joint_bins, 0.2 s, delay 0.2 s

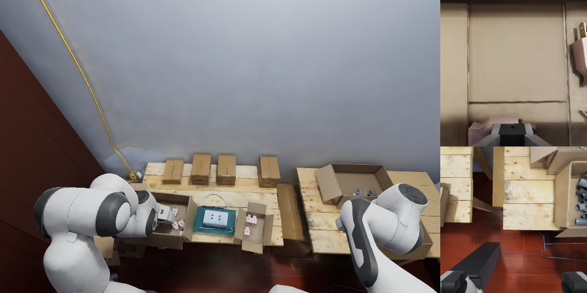R joints -15 -40 -24 -153 -16 113 16, 259 -535 331, 0 2 -100, 3 -100 -2, 78. L joints -5 16 0 -161 -9 178 53, 363 294 30, 3 -1 -100, -7 -100 1, 0. Camera -41 -50 1140, 63 3 -77, 5 -100 0

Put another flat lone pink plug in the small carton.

128 128 128 128 128 128 128 255 123 122 134 126 130 124 126 0
